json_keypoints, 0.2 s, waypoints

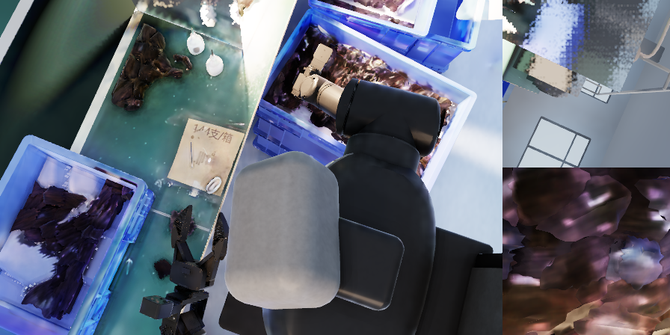R 128 -596 -274, -7 -40 -91, -99 16 0, 61. L 256 -35 206, 14 -97 20, -91 -4 41, 73. Camera 129 35 1084, 7 -21 -98, -94 -33 0
{"right": {"points": [135.7, -547.9, -164.8, 167.6, -602.7, -274.4, 88.0, -589.5, -274.5]}, "left": {"points": [239.8, 81.5, 181.4, 213.9, -36.9, 224.8, 298.9, -32.8, 186.6]}}

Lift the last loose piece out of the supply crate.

{"right": {"points": [137.6, -548.6, -167.3, 169.5, -604.8, -276.1, 90.3, -591.9, -276.4]}, "left": {"points": [240.1, 81.5, 181.3, 214.1, -36.9, 224.7, 299.2, -32.8, 186.4]}}
